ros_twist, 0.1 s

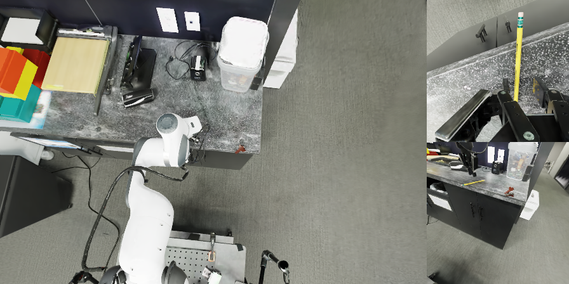R 800 62 60, 16 -5 -99, 29 96 0, 34. Camera 538 -96 1039, 25 4 -97, 14 -99 0

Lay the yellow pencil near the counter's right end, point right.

twist: {linear: {x: 0.002, y: 0.000, z: -0.029}, angular: {x: 0.00, y: 0.00, z: 0.00}}
gripper: {position: 0.035}
